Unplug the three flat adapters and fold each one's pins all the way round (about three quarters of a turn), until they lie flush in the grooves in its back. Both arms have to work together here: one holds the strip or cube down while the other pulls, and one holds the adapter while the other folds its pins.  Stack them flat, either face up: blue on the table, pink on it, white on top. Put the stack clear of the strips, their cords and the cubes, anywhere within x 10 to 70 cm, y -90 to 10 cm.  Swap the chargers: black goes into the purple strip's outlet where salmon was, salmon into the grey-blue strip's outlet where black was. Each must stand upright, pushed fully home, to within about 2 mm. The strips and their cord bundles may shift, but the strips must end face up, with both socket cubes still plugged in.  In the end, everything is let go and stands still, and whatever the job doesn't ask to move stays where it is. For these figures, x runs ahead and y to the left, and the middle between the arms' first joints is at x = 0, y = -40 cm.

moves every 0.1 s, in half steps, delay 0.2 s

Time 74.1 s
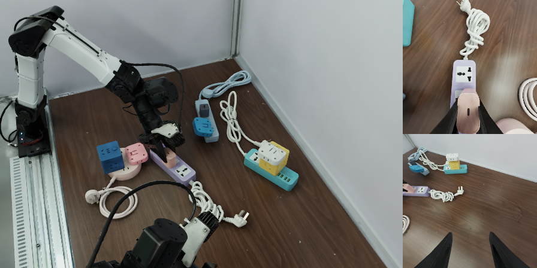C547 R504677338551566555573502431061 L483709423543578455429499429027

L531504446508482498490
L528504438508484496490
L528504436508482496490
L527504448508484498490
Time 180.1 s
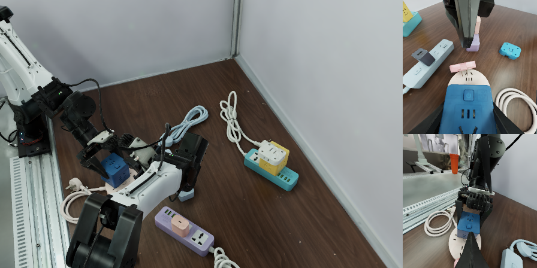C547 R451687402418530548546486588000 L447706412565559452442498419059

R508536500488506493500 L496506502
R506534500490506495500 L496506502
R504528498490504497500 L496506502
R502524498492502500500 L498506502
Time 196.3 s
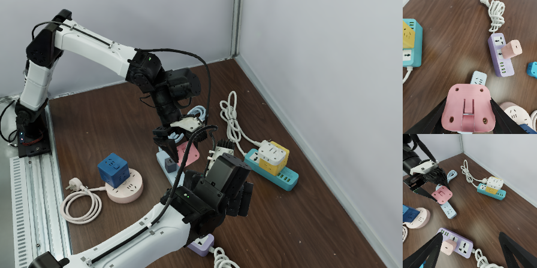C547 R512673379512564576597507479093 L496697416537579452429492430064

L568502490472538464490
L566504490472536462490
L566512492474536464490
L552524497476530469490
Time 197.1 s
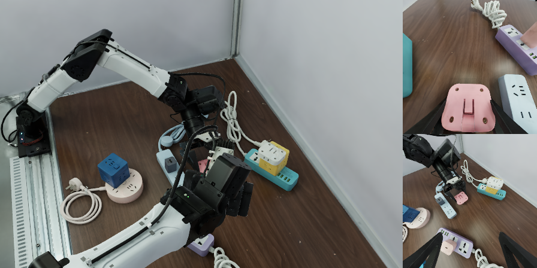C547 R512673379512564576597507479093 L510716419534563430413494451064

L519488491489510485490
L516492493489508487490
L512496495491508491490
L510494495491506491490
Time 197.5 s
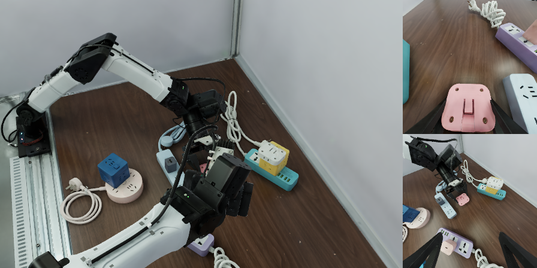C547 R512673379512564576597507479093 L512718418535560428411497454064

L508500498492506493490
L506504498492506494490
L504510498492506496490
L502510500494504496490
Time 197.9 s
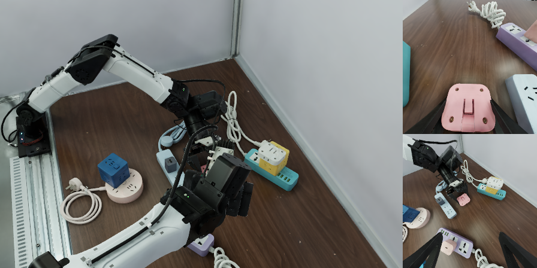C547 R512673379512564576597507479093 L513719418536558427411499455064

L500510500494504498490
L498510502
L496510502
L496510502
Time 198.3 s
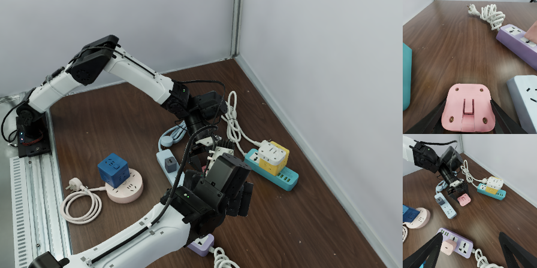C547 R512673379512564576597507479093 L514718418536556426410500456064

L496510502
L496510502
L496510502
L496510502
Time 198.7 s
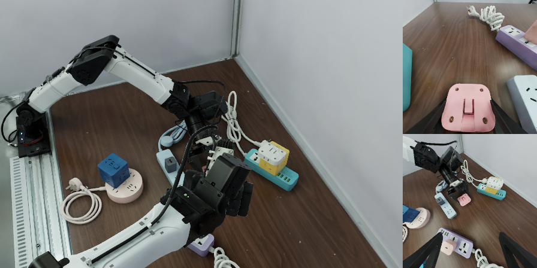C547 R512673379512564576597507479093 L514718418536555425410500457064

L496510502
L496510502
L496510502
L496510502
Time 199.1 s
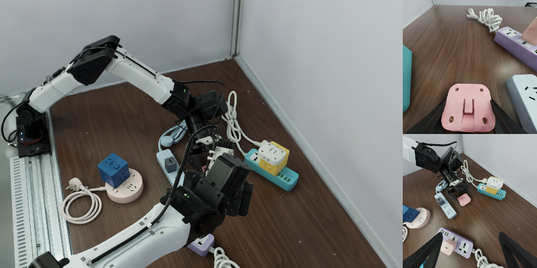C547 R512673379512564576597507479093 L514718418536554423409500458064

L498510502
L498510502
L498510500
L498510502
L498510502
L502492498500500496529
L508474496495502490529
L515452491493504484527
L525420486490506475500
L517402509491506477500
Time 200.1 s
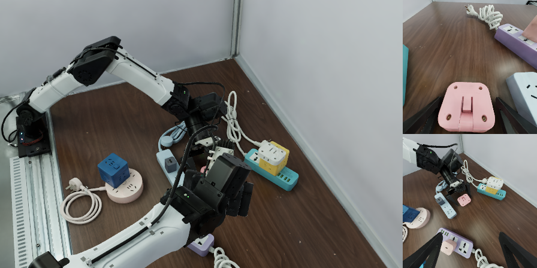C547 R512673379512564576597507479093 L513720418535554424409499458091

L506386530491506477500
L489374547491500479500
L471358558491492481500
L476360536491494479500
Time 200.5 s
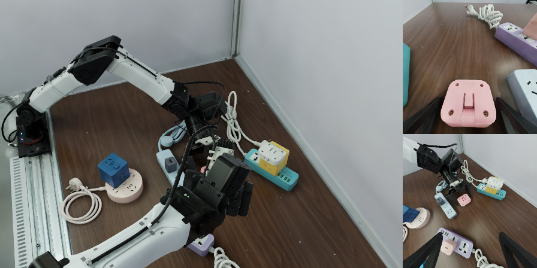C547 R512673379512564576597507479093 L513720421535554424409500458091

L485358519491496477500
R501518516504490500500 L481366515493484478500
R504534530510482499500 L457382523493472484500
R504534530510482499500 L465392522493472486500
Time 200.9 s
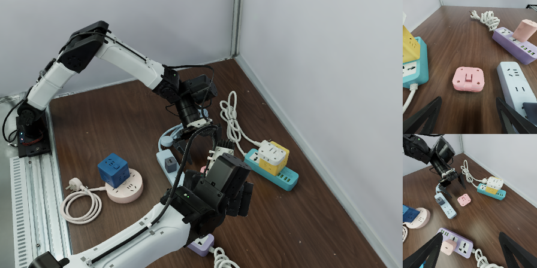C547 R512673379512564576597507479093 L507712429540554426412500453091

R507558542512474499500 L480376529497464480500
R505574548514466499500 L490372533499460476500
R503570544514468499500 L484392529497462482500
R501576550516464499500 L478390533497460482494
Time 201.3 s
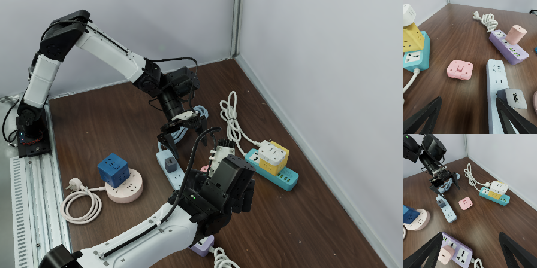C547 R513676383507559580599507486093 L497708432546557432419496442091

R499570554520460499500 L480388537499456482494
R499552548518464497500 L482400533499462484495
R503554554520462497500 L476396538499458484492
R503548556524460495500 L474394540499456484493
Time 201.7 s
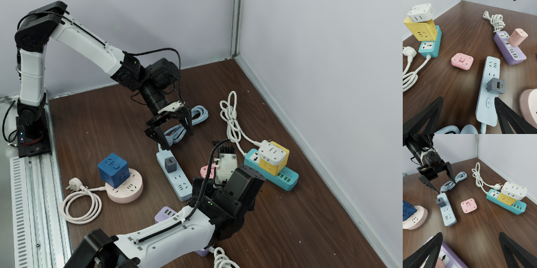C547 R513687390494554584600509502093 L488703437556560443430496428086

R505530552526464494500 L474410532497460486495
R503546552524460497500 L468406534497458486500
R499556550524458499500 L464408534497456488500
R499542544522464497500 L464422528497462490500
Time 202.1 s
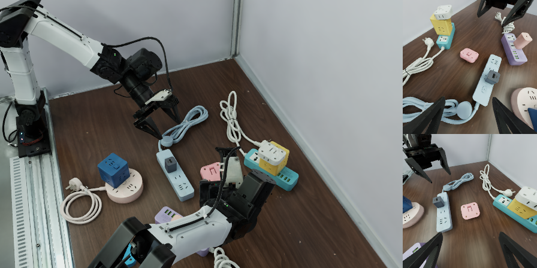C547 R514695397481548586598508517093 L481696442565561455445498417079

R491552545518466499500 L454420531498458492489
R483554545516470499500 L452418533498456492489
R485538543514474499500 L457430525498462494493
R482540533508482502500 L459430525498464492491
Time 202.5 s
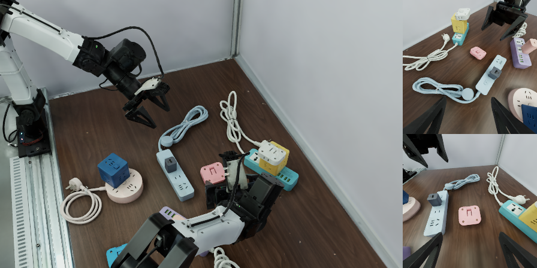C547 R515703404469540586595505532093 L474690448572563470461500408072

R470536528504486504500 L465438524498466492491
R468528530504488502500 L463446522498468494494
R468526530502490502500 L467444520498472492500
R475524522502492504500 L479446511495478490500
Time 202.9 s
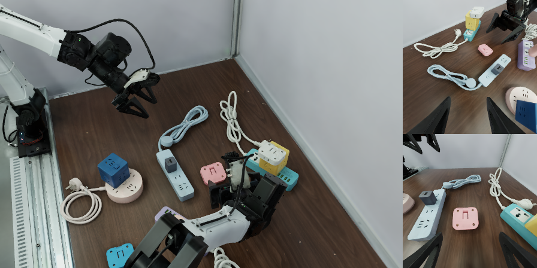C547 R516707408465537586593503537093 L467686452574566483477501403061

R481520513500494504500 L483448509495482488500
R486518507500496504500 L486450507495484488500
R488516505498496506500 L486448505495486486500
R486518505498496506500 L488446505495486484500
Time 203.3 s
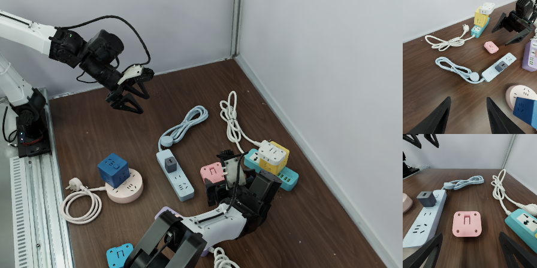C547 R514709411463536586592501539093 L462685455573568491487501401060

R486518505496496506500 L490446503497486484500
R486518503496496506500 L490446503497486484500
R488512503498496506500 L492450502497488484500
R490506501 L496450500495492484500
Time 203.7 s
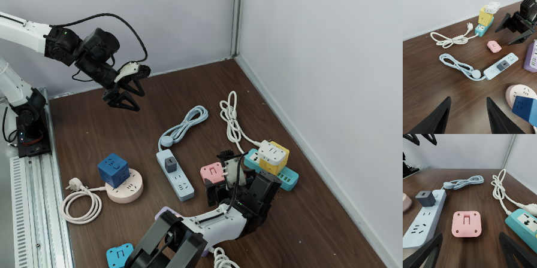C547 R513709411463536586592501539093 L459683456573569495492502400060

R496500498 L502452498495494482500
L506452496495496482500
L508452496495496482500
L508452494495498482500
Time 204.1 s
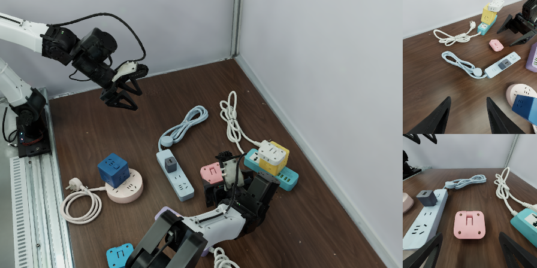C547 R512711411461536585591503541093 L458683457572570498495502400060

L508454494495498482500
L508462496497500486500
L510474497497500490500
L510484499500500494500
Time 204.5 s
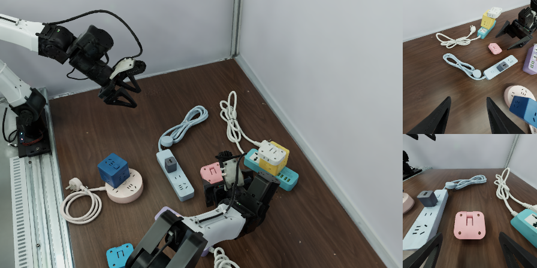C547 R512710411461535585591503541093 L457680456575566498496501400060

L510488499
L508490500
L508490500
L506494500
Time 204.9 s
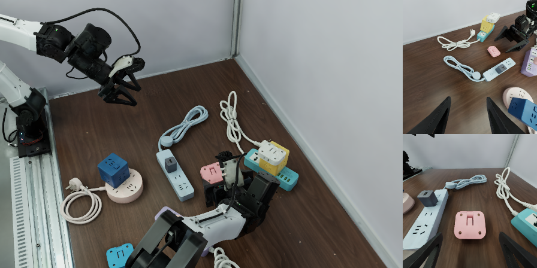C547 R512711411461536585591503541093 L458678456576565498496501400060

hold
L500504500
L498506500
L498506500
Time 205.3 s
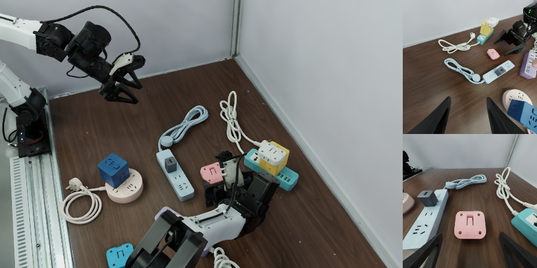C547 R512711411461536585591504541093 L459676456578563497496501400060

L498504500
L498504500
L498504500
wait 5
R493508510502500498500
R487516519504500496500
R489516519504500496500
R485524525504500496500
R484530527
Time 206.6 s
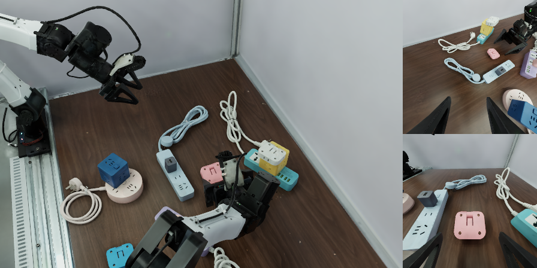C547 R512710412461535585591503541093 L459677456577563498496501400060

R488532529
R492524527
R496516526504504494500
R498512526504504494500
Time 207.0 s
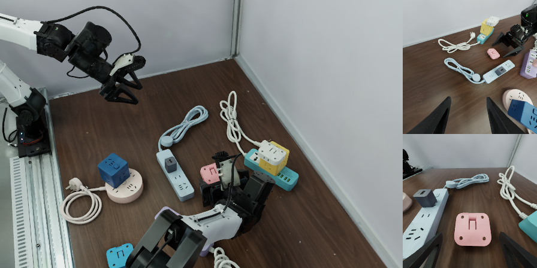C547 R509714414459535584591504542093 L459677456577563498496501400060

R498512526504504494500
R496518528502504494500
R495518524
R497514518
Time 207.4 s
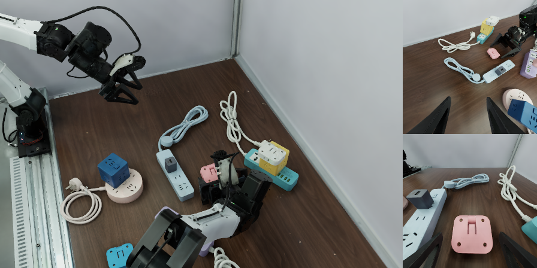C547 R509715416460534585591503542093 L459677456577564498496501400060

R499508514
R503506512
R503506512
R501506512
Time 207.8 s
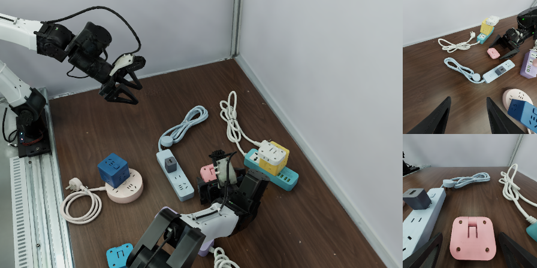C547 R508716417460535585591503542093 L459677456577564498496501400060

R501506510
R498504508
R498502504
hold
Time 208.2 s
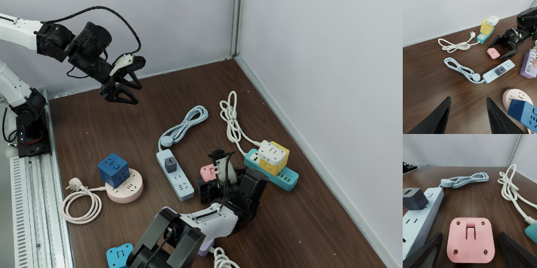C547 R508717418462535585591501541093 L459677456577564498496501400060

hold
hold
hold
R500500498500498502476
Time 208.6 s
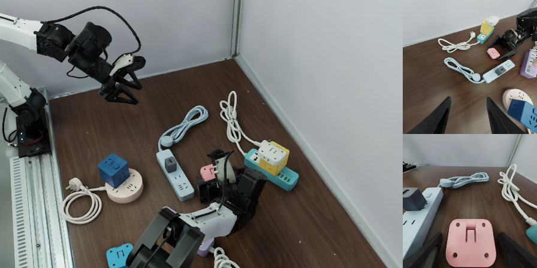C547 R508717419462535586591500540093 L459677456577564498496501400060

R500500498500498502476
R500500498500498502460
R498500496500498502460
R498502496500498502460
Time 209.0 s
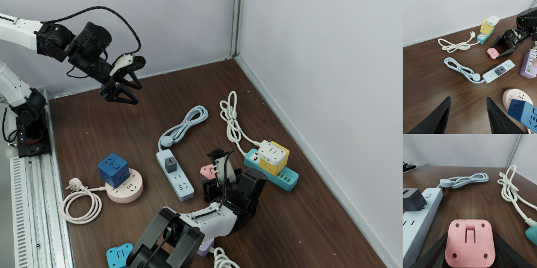C547 R508717419462535586592500540067 L459677456577564498496501400060

R498502496500498502460
R498502496500498502460
R498502496
R498502496
